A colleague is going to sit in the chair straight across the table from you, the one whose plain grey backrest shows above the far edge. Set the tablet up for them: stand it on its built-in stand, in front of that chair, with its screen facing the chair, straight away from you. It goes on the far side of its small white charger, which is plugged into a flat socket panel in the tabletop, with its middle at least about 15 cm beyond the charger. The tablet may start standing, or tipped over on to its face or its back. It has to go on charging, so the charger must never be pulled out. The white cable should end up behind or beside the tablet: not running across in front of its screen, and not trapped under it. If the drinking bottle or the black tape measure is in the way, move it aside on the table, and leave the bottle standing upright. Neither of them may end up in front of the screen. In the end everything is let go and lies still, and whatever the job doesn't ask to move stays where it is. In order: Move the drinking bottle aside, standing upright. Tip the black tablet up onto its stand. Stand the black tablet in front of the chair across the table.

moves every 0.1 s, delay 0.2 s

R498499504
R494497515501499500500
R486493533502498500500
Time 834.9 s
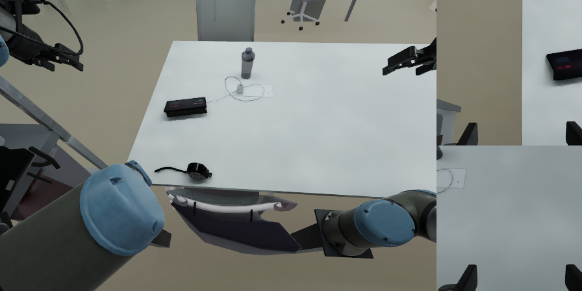C557 R633587370503588547600499495088 L383586381501588548600500497088

R478490551503496500500
R470490568504495500500
R463493581504495501500
R454498593505494501500
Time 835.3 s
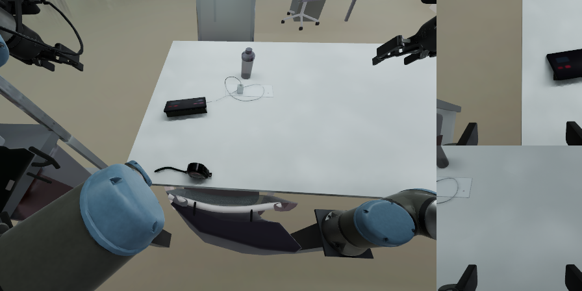C557 R628585383501587549600499498088 L383586381501588548600500497088

R447505601505494501500
R440514607506493501500
R435525609506493501500
R430536608507492501500
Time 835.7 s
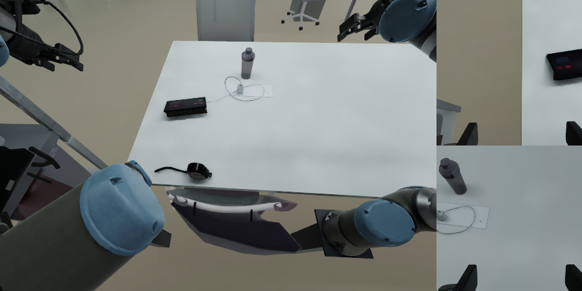C557 R611585417497584555600500506088 L383586381501588548600500497088

R427547604506492501500
R427556598506492501500
R428564589506493501500
R431569578506493501500
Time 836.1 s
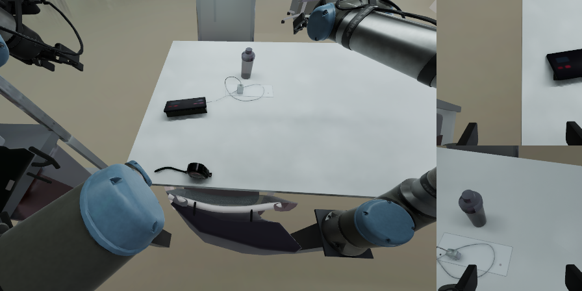C557 R586599457490579561599501515088 L383586381501588548600500497088

R436571566505494501500
R443569555505494500500
R451564543504495500500
R461555532504496500500
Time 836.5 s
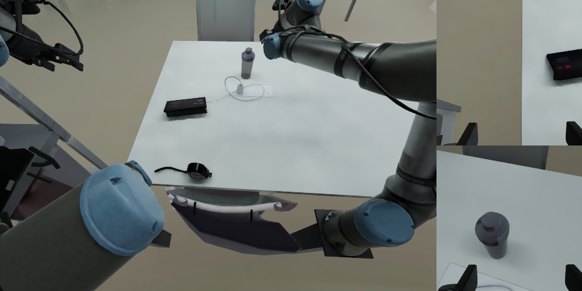C557 R562624485484574565597500524088 L383586381501588548600500497088

R472542522503497501500
R482526513
R492511506
R497503501
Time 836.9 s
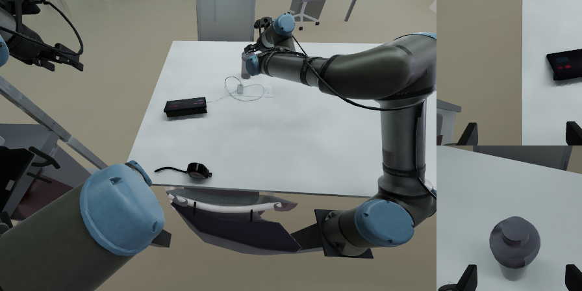C557 R549642497480571568596500528088 L383586381501588548600500497088

hold
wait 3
R498504505
R498509509
R497512512
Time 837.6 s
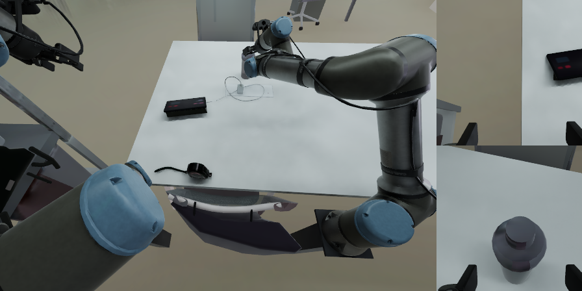C557 R547644498480571568596500529088 L383586381501588548600500497088

R499510510
R498509510
R498510510
R498513511
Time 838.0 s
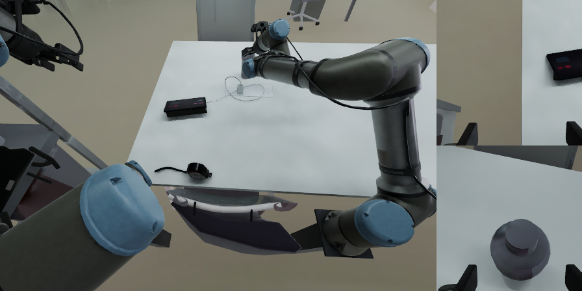C557 R546647501480571568596500529088 L383586381501588548600500497088

R498511510
R498511510
R498511510
R498512511
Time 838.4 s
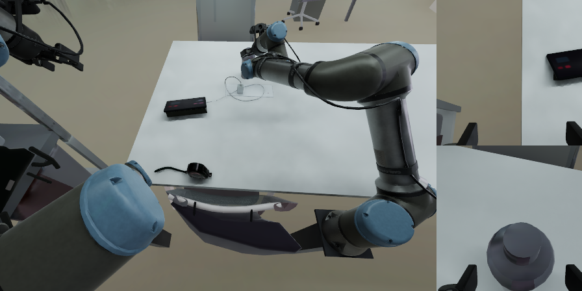C557 R545651505480571568596500529088 L383586381501588548600500497088

R498510509
R497510509
R498511509
R499508507
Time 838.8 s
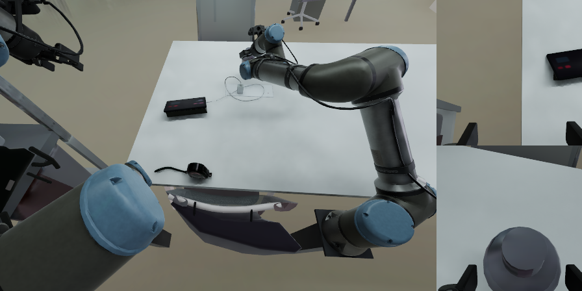C557 R544655508480571568596500529088 L383586381501588548600500497088

R499507505
R499505505
R499506505
R500504504
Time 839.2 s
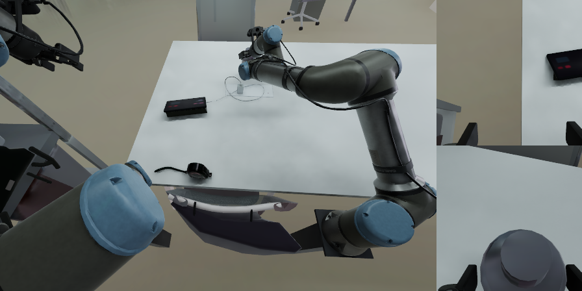C557 R544657511480571568596500529088 L383586381501588548600500497088

R500504502
R500503502
R500502501
hold
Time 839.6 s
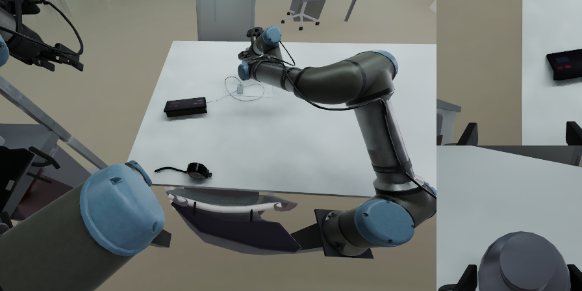C557 R543658512480571568596500529088 L383586381501588548600500497088

R501501500500500500460
R501500500500500500460
R501500499500500500460
R500500499499500500460
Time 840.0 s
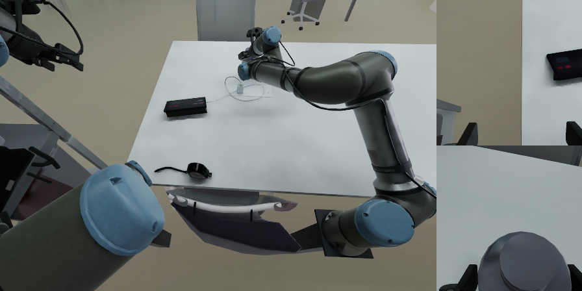C557 R543659512480571568596500529083 L383586381501588548600500497088

R500498499499500500460
R500496499499500500460
R500490500
R500484500
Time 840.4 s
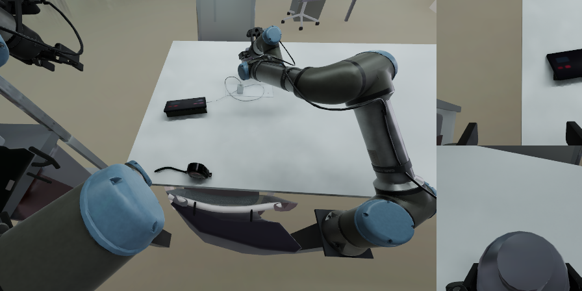C557 R543659512480571567596500529080 L383586381501588548600500497088

R500479501
R500478501
R500478501
R500484501
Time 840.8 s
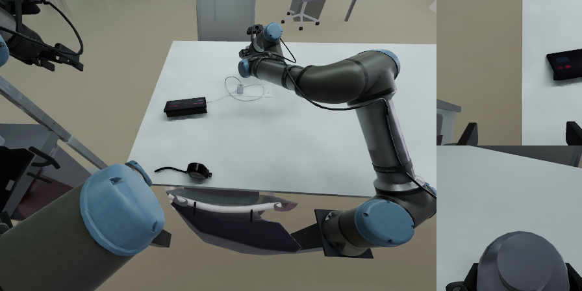C557 R543656512480572567596500529080 L383586381501588548600500497088

R500490501
R500495501
R500495500
R500496500
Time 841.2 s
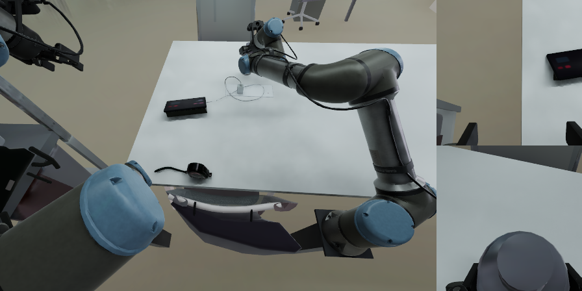C557 R543651512480571567596500529080 L383586381501588548600500497088

R500496500
hold
hold
hold
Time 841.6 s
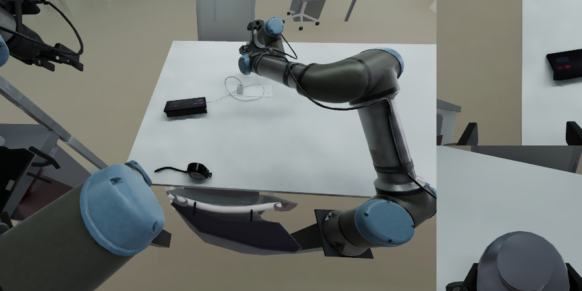C557 R543651512480571567596500529080 L383586381501588548600500497088

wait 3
R517501501500502500490
R561503500500507500490
R614504495500513500490
R646505485501517500490
